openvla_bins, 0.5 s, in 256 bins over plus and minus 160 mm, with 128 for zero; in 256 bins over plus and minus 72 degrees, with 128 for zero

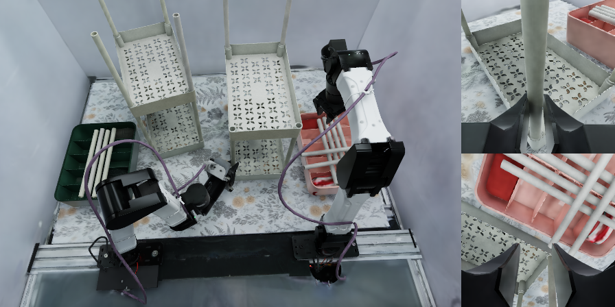R 296 -117 873, 31 27 91, 52 75 -40, 34. L 11 32 915, 53 -77 35, 84 46 -28, 15. Camera 929, -2 -49 -87

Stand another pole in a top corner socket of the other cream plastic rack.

133 172 155 121 122 163 98 128 128 128 128 128 128 0
